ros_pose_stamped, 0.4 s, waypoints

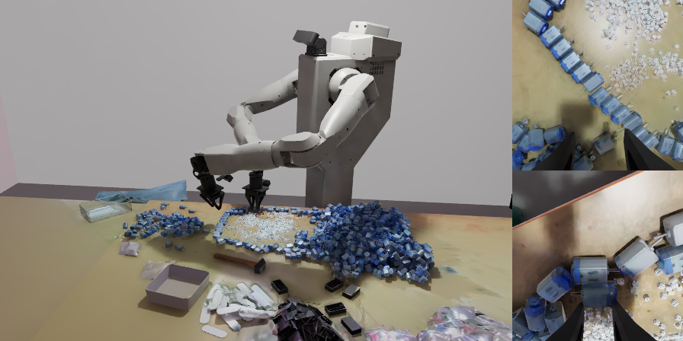R 383 32 27, 5 6 -100, -66 76 1, 23. L 587 124 103, -27 -9 -96, -34 94 1, 39. Camera 1007 1761 871, -32 -88 -34, -94 34 0
right_pose: {position: {x: 0.3834, y: 0.0319, z: 0.0272}, orientation: {x: -0.349, y: 0.936, z: 0.017, w: 0.035}}
right_gripper: {position: 0.0228}
left_pose: {position: {x: 0.5867, y: 0.1235, z: 0.1032}, orientation: {x: 0.169, y: -0.975, z: 0.019, w: 0.141}}
left_gripper: {position: 0.0390}

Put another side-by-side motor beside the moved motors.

right_pose: {position: {x: 0.3868, y: 0.0317, z: 0.0459}, orientation: {x: -0.347, y: 0.937, z: 0.018, w: 0.040}}
right_gripper: {position: 0.0128}
left_pose: {position: {x: 0.5868, y: 0.1216, z: 0.1071}, orientation: {x: 0.167, y: -0.976, z: 0.023, w: 0.139}}
left_gripper: {position: 0.0401}
